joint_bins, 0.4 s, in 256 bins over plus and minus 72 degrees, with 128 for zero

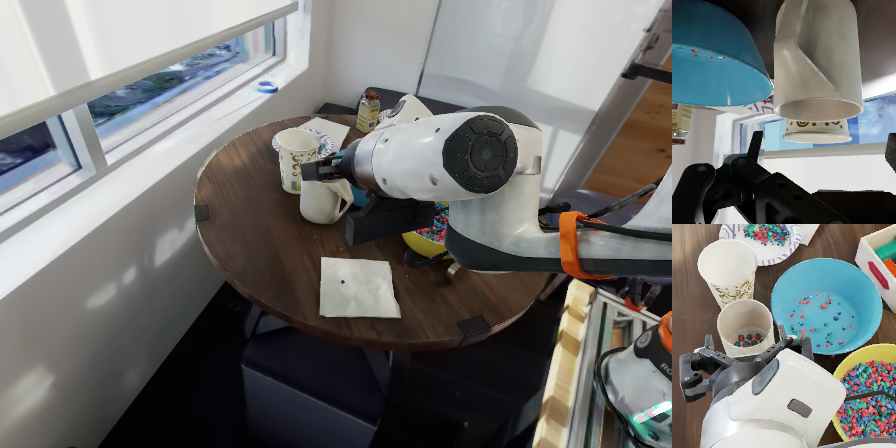R joints -73 -47 90 -140 -18 174 81, 602 119 132, 70 -42 -57, 51 86 -1, 88. Camera 317 584 471, 38 -66 -65, -81 -57 12

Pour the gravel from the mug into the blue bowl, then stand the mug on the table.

128 128 128 128 128 128 128 255
